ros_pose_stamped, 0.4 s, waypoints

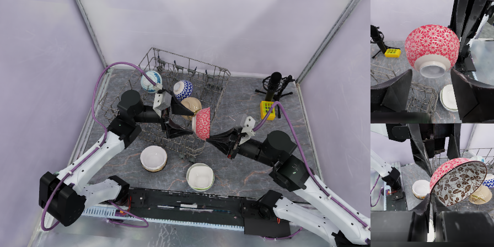R 144 -33 342, 33 94 -2, 94 -33 -1, 4. L 202 36 339, 2 -100 3, -100 -2 1, 70. Camera -161 27 940, 51 4 -86, 9 -100 1
right_pose: {position: {x: 0.1437, y: -0.0331, z: 0.3422}, orientation: {x: -0.584, y: -0.412, z: -0.568, w: 0.408}}
right_gripper: {position: 0.0043}
left_pose: {position: {x: 0.2025, y: 0.0357, z: 0.3392}, orientation: {x: 0.501, y: -0.483, z: 0.511, w: 0.505}}
left_gripper: {position: 0.0700}

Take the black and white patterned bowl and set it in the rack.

right_pose: {position: {x: 0.1427, y: -0.0324, z: 0.3423}, orientation: {x: -0.583, y: -0.413, z: -0.568, w: 0.408}}
right_gripper: {position: 0.0000}
left_pose: {position: {x: 0.2022, y: 0.0349, z: 0.3382}, orientation: {x: 0.502, y: -0.483, z: 0.510, w: 0.505}}
left_gripper: {position: 0.0290}
